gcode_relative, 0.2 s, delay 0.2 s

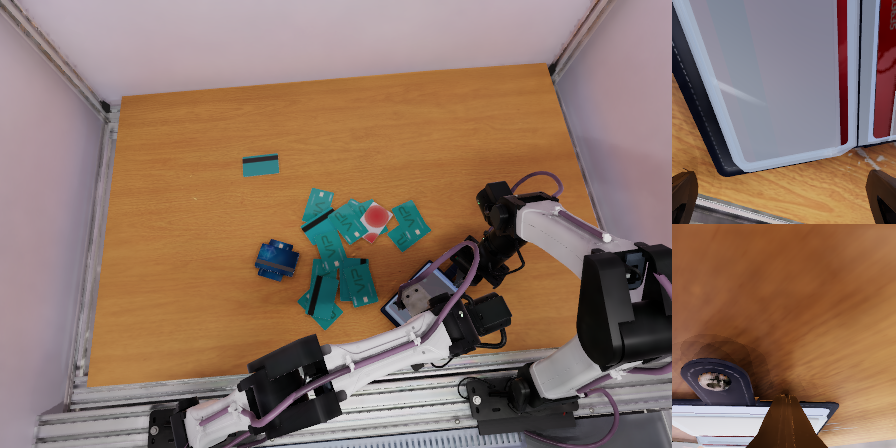R 227 -228 14, -27 35 -90, -76 -65 -3, 0. L 125 -147 26, 4 -8 -100, 48 -87 9, 92. Camera 68 32 864, 34 -1 -94, -9 -100 -2

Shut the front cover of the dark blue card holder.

T1 G91 G1 X0.0 Y0.6 Z0.0
T2 G91 G1 X0.2 Y0.9 Z-3.4 A0.0 B0.0 C0.0 S91.9
